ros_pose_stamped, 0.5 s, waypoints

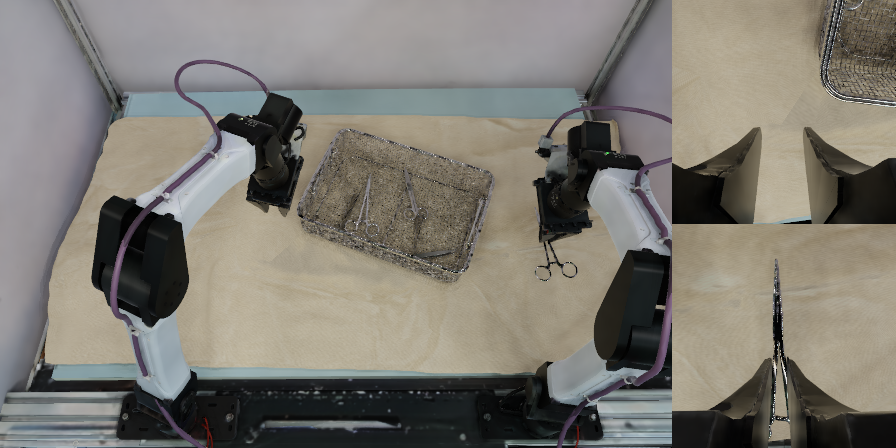R 305 -349 101, 31 0 -95, 4 -100 2, 10. L 360 150 111, 31 -6 -95, -25 -97 -2, 29. Camera -174 27 934, 52 1 -86, 0 -100 -1
right_pose: {position: {x: 0.3049, y: -0.3489, z: 0.1012}, orientation: {x: 0.987, y: 0.021, z: 0.159, w: 0.005}}
right_gripper: {position: 0.0103}
left_pose: {position: {x: 0.3600, y: 0.1498, z: 0.1105}, orientation: {x: 0.979, y: -0.128, z: 0.159, w: 0.011}}
left_gripper: {position: 0.0292}

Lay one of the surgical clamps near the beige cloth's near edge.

right_pose: {position: {x: 0.2557, y: -0.4267, z: 0.0766}, orientation: {x: 0.986, y: 0.011, z: 0.166, w: -0.002}}
right_gripper: {position: 0.0000}
left_pose: {position: {x: 0.3945, y: 0.0727, z: 0.1136}, orientation: {x: 0.973, y: -0.162, z: 0.166, w: 0.022}}
left_gripper: {position: 0.0304}
